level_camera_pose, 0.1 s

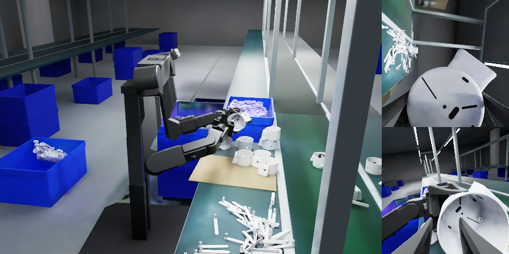R 190 567 1647, 45 -14 88, 89 16 -43, 36. L 236 584 1671, 17 -17 -97, 10 -98 19, 83. Base. Camera 825, 0 34 94, 100 0 0
R547642662545486588589516457036 L559646668517483403510402519083 B500500500

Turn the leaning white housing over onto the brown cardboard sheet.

R548641663545485588589516458036 L559646668517483403510402519042
